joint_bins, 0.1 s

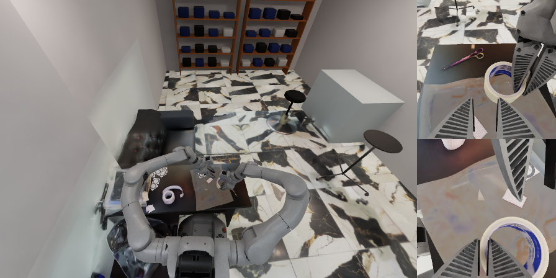R joints 52 -49 -152 -117 77 -30 28, 458 -142 93, 9 36 -93, 97 -26 0, 12. L joints -11 36 95 -94 -62 45 -40, 534 -83 151, 4 -57 -82, -100 -8 1, 37. Camera -118 -26 1244, 68 -1 -73, 2 -100 3

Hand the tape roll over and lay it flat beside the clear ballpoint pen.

132 123 121 128 120 131 133 0 126 132 128 126 128 128 125 80
